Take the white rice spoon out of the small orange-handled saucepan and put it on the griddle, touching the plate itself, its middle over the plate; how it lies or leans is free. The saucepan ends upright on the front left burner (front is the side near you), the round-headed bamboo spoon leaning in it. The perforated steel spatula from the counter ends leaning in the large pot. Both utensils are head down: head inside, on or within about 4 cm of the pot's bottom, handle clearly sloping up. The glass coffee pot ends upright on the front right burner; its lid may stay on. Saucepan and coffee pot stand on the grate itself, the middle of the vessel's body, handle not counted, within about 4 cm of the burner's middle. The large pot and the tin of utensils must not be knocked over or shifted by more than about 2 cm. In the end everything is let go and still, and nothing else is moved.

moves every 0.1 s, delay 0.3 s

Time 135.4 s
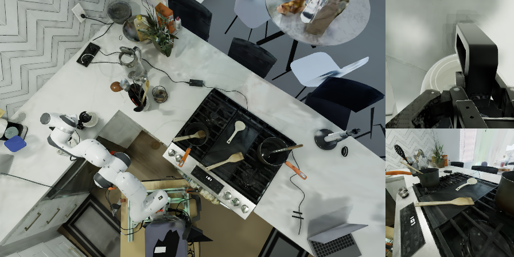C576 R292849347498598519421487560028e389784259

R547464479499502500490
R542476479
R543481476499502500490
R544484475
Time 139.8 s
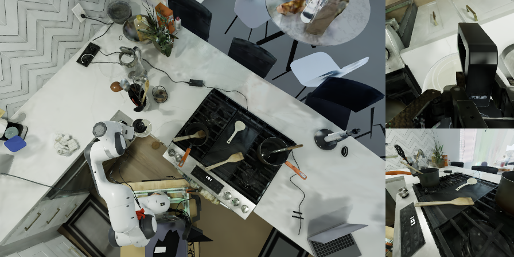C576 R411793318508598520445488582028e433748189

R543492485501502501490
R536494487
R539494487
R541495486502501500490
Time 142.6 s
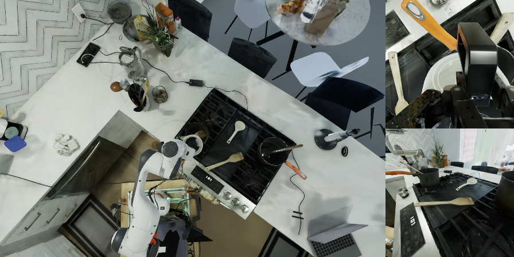C576 R489790292510598516466488593028e436753174

R544511489503501497490
R537509492503501497490
R539510492503501497490
R541511493503501497490
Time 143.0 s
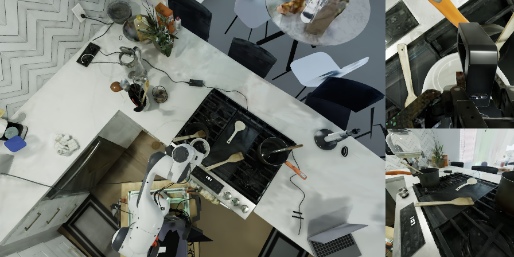C576 R499792288510598516469488594028e436753173

R545512491502501497490
R538510493502501497490
R540511492502501497490
R542510492502501497490
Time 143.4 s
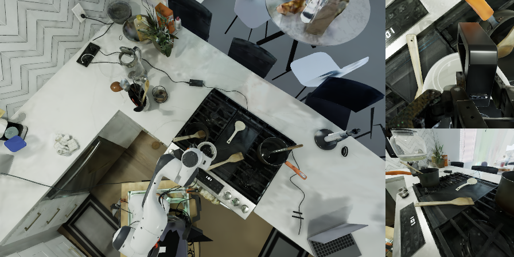C576 R510795283510598516472487595028e437753174

R547511490502501496490
R540508493502501496490
R542508492502501496490
R543508492502501497490
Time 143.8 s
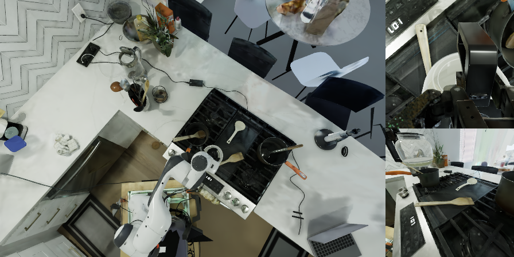C576 R522800278510598516475487596028e438752176

R548509490502502497490
R542507492501501497490
R543508492501502496490
R544508492502502496490
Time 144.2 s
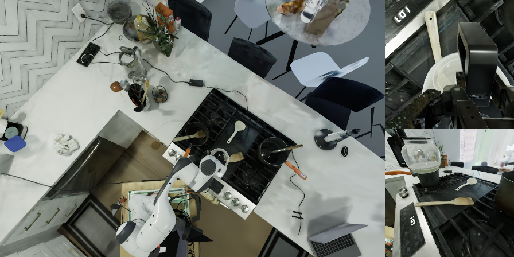C576 R530804275511598516478487597028e439752177

R548510490502502497490
R541508492502501497490
R542509492502501498490
R542510494503501498490
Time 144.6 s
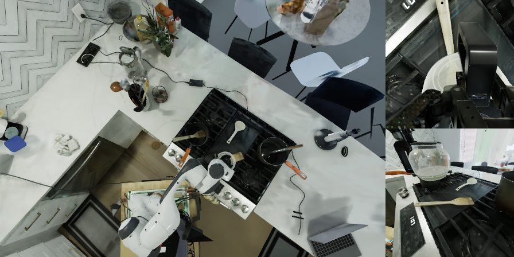C576 R542809270512598515481487597028e442750182

R546512494503502498490
R539509497503501498490
R540510497503501498490
R542510497503501498490
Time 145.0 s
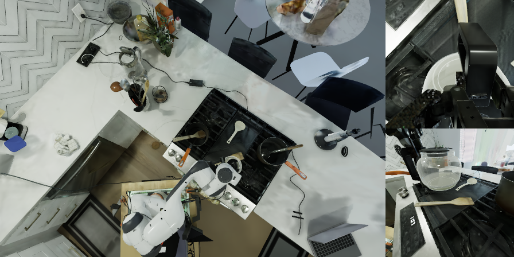C576 R553814264513598514484488598028e444749186

R547513494503502497490
R541509495502502497490
R542511494501502497490
R543512494501502497490
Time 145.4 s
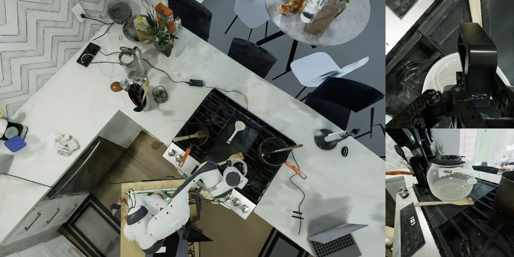C576 R561818261513598515487487598028e447749192

R548515492501502496490
R543511492501502496490
R544513490499502495490
R543512491499502495490
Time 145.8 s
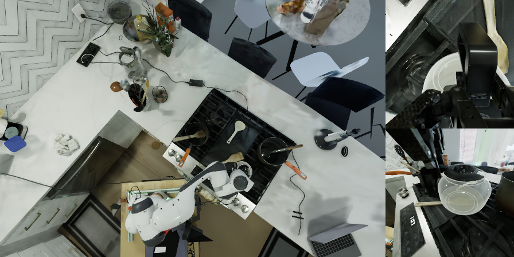C576 R570823258512598516490486598028e450748202

R543513490499502495490
R541513487498502495490
R535510487498502496490
R529509491499502496490
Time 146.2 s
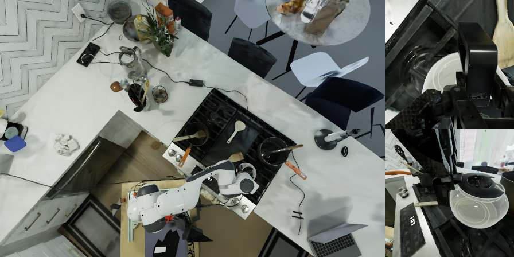C576 R578828256512598517491484598028e453749216

R524507494500501497490
R520506496502500497490
R518505496502500497490
R517504495502500497490
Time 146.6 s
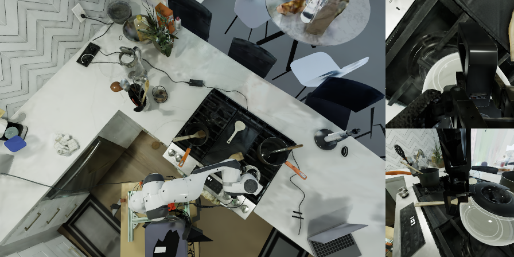C576 R585833253514598513494488599028e457753228

R517504495502501497490
R517503496503501497490
R516502496503501497490
R515500497503500497490
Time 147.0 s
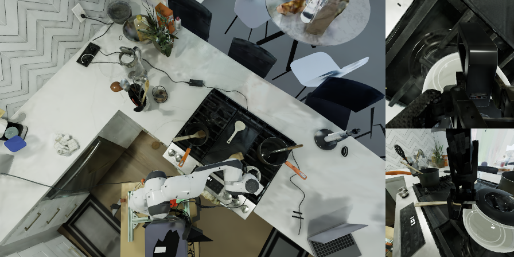C576 R587836252514598512494488599028e459754231

R514498498502500496490
R513496498502500496490
R512495499503500496490
R512495498503500496490
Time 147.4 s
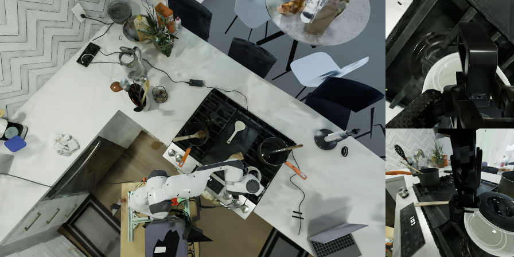C576 R588837251513598512494488599028e460755233

R510496498502500497490
R507498498
R504499500
R502500501
